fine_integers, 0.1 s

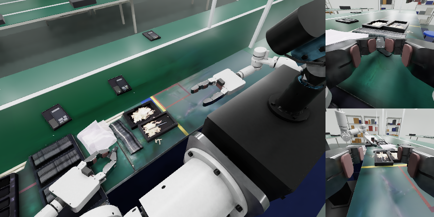R 389 -238 149, 14 98 -12, 99 -14 0, 101. L 435 318 36, 42 -86 -30, -90 -44 0, 20. Camera -24 318 832, 52 -38 -76, -59 -81 -1
38892,-23783,14929,-14088,-12207,-12407,10100,43458,31765,3613,18055,-11275,13250,2013

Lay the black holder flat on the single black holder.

38925,-23517,15023,-14072,-12211,-12432,10096,43458,31781,3428,18065,-11324,13257,1963
